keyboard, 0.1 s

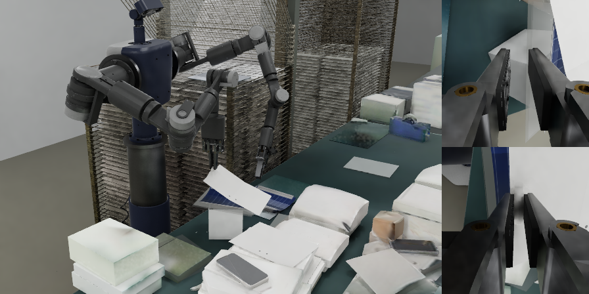R -28 683 1672, 1 100 0, 93 -1 -36, 8. L 153 772 1789, -23 71 -66, -25 -70 -67, 14. Camera 951, 0 34 94, 100 0 0

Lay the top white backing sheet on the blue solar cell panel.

R> a1 f1 w1 x8
